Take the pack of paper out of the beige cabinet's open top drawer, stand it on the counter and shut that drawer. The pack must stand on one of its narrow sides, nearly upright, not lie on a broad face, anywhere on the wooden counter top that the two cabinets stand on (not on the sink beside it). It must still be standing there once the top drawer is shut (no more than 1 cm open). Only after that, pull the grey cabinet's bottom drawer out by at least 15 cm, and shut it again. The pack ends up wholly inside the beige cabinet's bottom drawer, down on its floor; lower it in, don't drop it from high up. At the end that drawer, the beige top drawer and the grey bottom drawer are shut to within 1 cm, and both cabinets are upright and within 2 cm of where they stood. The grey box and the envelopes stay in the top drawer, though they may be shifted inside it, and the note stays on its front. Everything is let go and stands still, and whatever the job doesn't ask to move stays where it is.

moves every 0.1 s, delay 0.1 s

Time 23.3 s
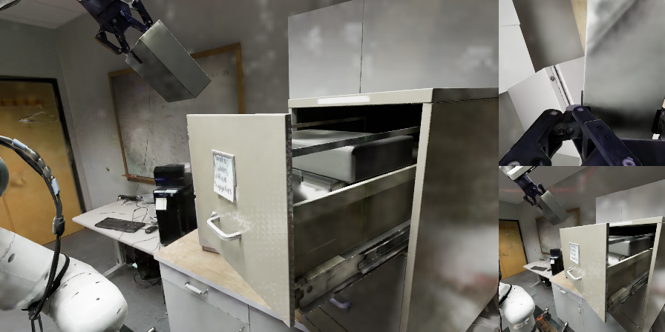C513 R438465420549573548438568461055e384520339

R500504500
R500503500
hold
hold
hold
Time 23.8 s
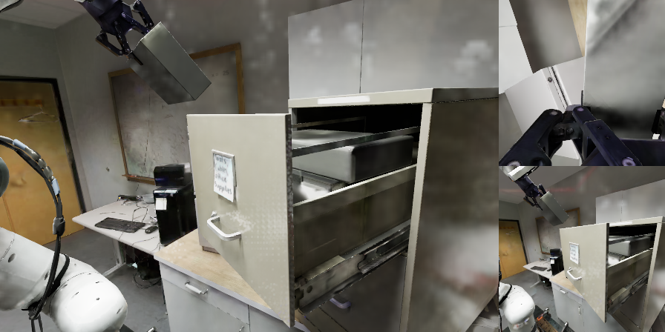C513 R439466420548574547437567460055e384520339

hold
hold
hold
hold
hold
hold
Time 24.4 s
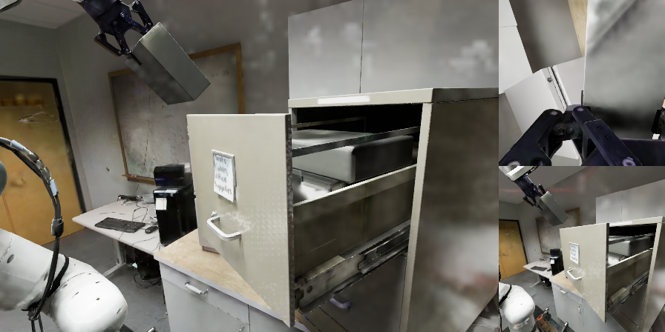C513 R438467419548574547437567460055e384520338

hold
R495507513500502502490
R490515524500505505490
R486522535499507507490
R487519533500507507490
R488520535500508507490
R488520535500509507490
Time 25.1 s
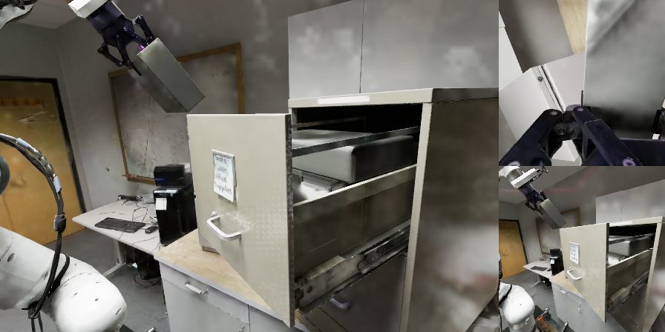C513 R434473427546577543432562462055e383520340

R486521537500510508490
R488516530500508506490
R488517531500508507490
R487518531500509507490
R485521534500510508490
